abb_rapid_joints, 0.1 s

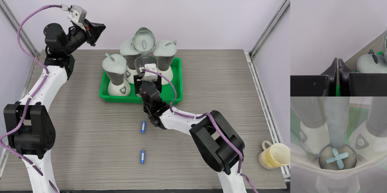R joints 39 127 79 35 34 5, 518 -9 99, 98 8 -20, 8 -100 3, 60. L joints -3 127 108 27 40 -3, 630 164 301, 73 -67 11, -68 -74 -3, 0. Camera -3 7 850, 50 -1 -86, -1 -100 1
T_ROB_R: MoveAbsJ [38.7,126.5,78.7,34.5,33.5,5.4], vmax, fine, tool0;
T_ROB_R: g_MoveTo 60.2;
T_ROB_L: MoveAbsJ [-2.7,126.7,108.4,27.0,39.5,-3.5], vmax, fine, tool0;
T_ROB_L: g_MoveTo 0.0;

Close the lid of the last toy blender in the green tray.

T_ROB_R: MoveAbsJ [38.6,126.8,77.4,36.1,33.5,5.3], vmax, fine, tool0;
T_ROB_R: g_MoveTo 89.4;
T_ROB_L: MoveAbsJ [-5.4,127.5,109.5,25.6,35.3,-3.6], vmax, fine, tool0;
